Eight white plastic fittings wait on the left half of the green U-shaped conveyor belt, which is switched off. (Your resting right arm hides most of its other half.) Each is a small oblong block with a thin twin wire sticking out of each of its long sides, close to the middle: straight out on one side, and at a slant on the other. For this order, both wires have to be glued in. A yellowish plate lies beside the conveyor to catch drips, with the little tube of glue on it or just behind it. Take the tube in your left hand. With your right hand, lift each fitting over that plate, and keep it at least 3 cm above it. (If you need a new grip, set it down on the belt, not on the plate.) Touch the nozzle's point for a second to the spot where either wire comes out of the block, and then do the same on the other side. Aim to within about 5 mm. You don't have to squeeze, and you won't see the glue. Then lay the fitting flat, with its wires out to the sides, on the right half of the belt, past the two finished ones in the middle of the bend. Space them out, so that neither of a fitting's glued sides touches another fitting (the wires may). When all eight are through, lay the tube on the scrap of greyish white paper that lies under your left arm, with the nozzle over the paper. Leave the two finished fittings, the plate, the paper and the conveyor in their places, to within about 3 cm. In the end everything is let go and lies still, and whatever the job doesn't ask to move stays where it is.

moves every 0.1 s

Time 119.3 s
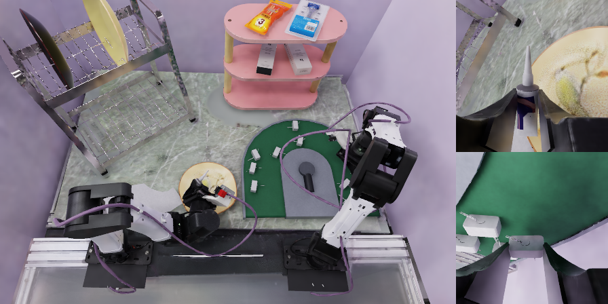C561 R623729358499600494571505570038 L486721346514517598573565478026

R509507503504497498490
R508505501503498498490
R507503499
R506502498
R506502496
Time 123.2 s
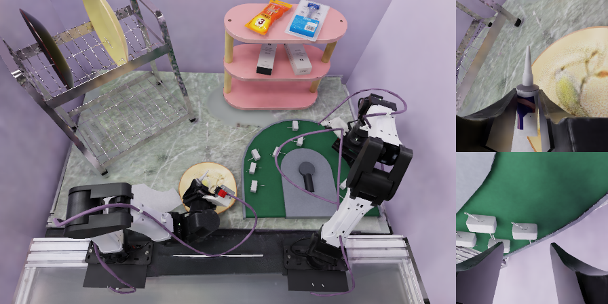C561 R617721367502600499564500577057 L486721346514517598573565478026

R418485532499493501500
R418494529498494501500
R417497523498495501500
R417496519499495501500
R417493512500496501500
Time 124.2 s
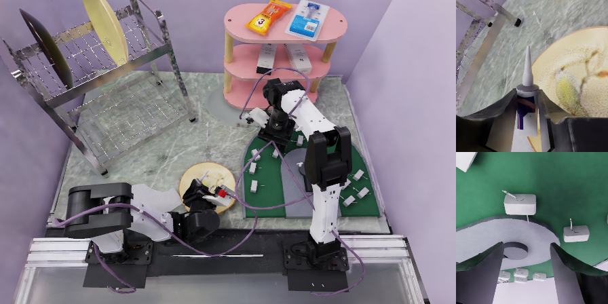C561 R559722381504600497541501591057 L486721346514517598573565478026

R477512501
R484511504502503502500
R490508503501503502500
R492505501
R493504499
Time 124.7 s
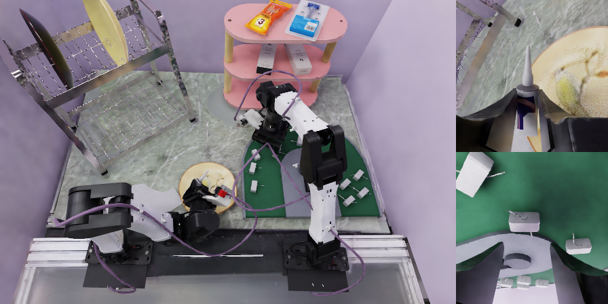C561 R555725382503600498542500591057 L486721346514517598573565478026

R493502499
R493501499
R494501499
R494501499
R495500499
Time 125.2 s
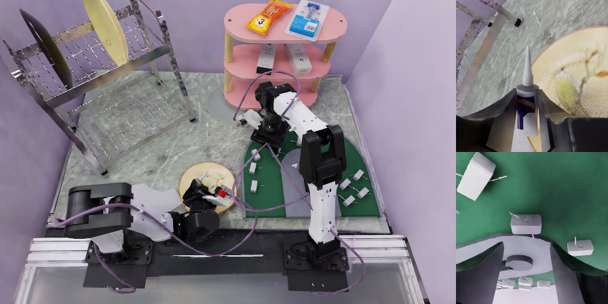C561 R554725382503600498543501590057 L486721346514517598573565478026

R497500499
hold
hold
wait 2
R502503500
R503506500
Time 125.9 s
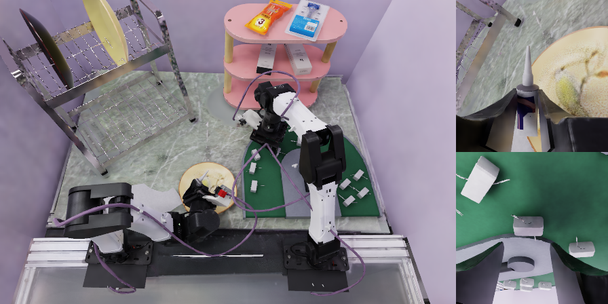C561 R554725382502600498544501590057 L486721346514517598573565478026

R504512499
R505516499
R504517500
R503515502
R502512503
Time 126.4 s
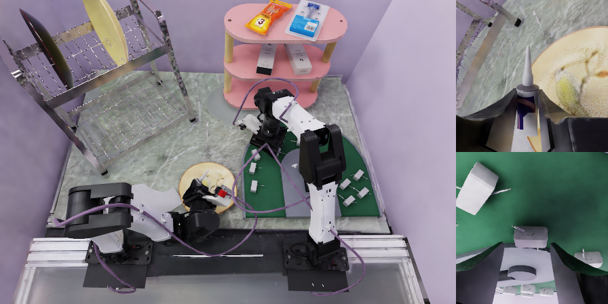C561 R554731381502600497544502590057 L486721346514517598573565478026

R502511503
R503509502
R503508501
R503505501
R503503501
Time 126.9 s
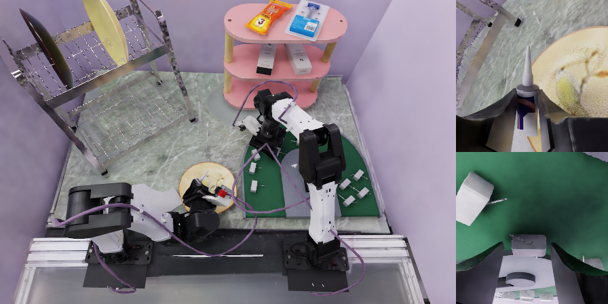C561 R554733381502600498544501590057 L486721346514517598573565478026

R504502500
R504502500
R504502500
R503502500
R502501499
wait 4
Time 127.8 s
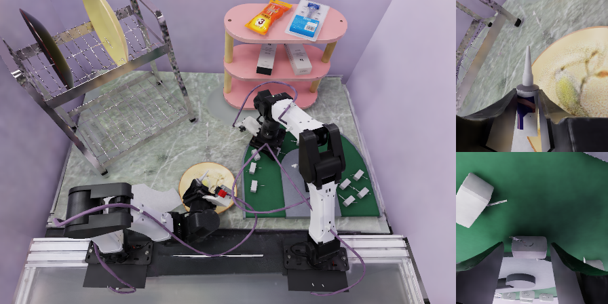C561 R554734381502600498543501590057 L486721346514517598573565478026

R501500501501500500460
R501500501501500500460
R501499501500501500460
R501499500500501500463
R501499500500501500463
